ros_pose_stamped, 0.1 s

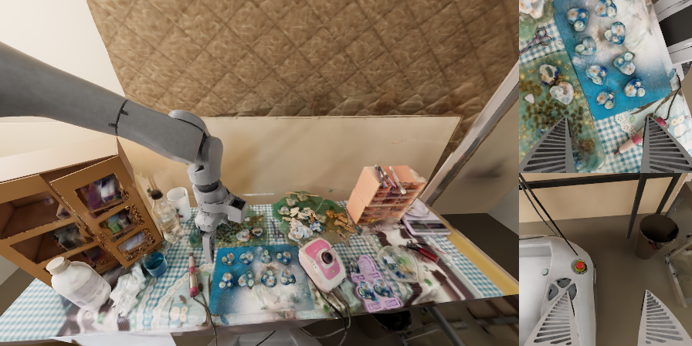R 25 -341 -198, 49 2 -87, -1 -100 -3, 119. L 391 154 99, 0 1 -100, -96 28 1, 118. Base. Camera 53 27 618, 81 0 -58, 0 -100 0
right_pose: {position: {x: 0.0255, y: -0.3407, z: -0.1976}, orientation: {x: -0.967, y: 0.010, z: -0.255, w: 0.012}}
right_gripper: {position: 0.1191}
left_pose: {position: {x: 0.3906, y: 0.1543, z: 0.0986}, orientation: {x: 0.599, y: -0.801, z: -0.004, w: 0.000}}
left_gripper: {position: 0.1178}
base: {forward: 0.0000, left: 0.0000, turn_left: 0.000}

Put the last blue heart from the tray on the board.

left_pose: {position: {x: 0.3967, y: 0.1648, z: 0.1153}, orientation: {x: 0.598, y: -0.802, z: -0.003, w: -0.002}}
left_gripper: {position: 0.1199}
base: {forward: -0.0002, left: 0.0002, turn_left: 0.000}
